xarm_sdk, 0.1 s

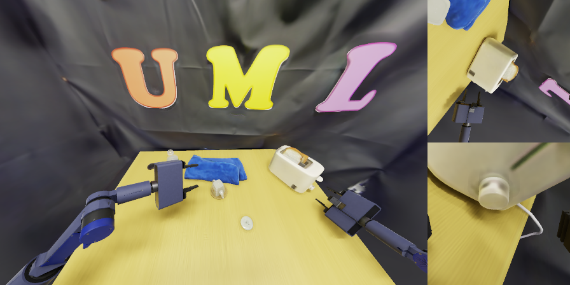R 654 -544 76, 89 9 -44, 41 -59 70, 71. L 653 77 235, 53 -77 -37, 58 0 82, 82. Base. Camera 359 -1 650, 78 0 -63, 0 -100 0
right.set_servo_cartesian([654.0, -544.4, 76.5, 122.5, -34.2, 76.2])
right.set_gripper_position(741)
left.set_servo_cartesian([653.3, 77.4, 234.7, 114.3, 26.2, 45.9])
left.set_gripper_position(845)
base.move(0.0, 0.0, 0.0)

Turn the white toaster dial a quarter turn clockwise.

right.set_servo_cartesian([656.3, -544.3, 75.6, 122.5, -34.2, 76.2])
right.set_gripper_position(729)
left.set_servo_cartesian([653.3, 77.5, 234.7, 114.3, 26.2, 45.9])
left.set_gripper_position(850)
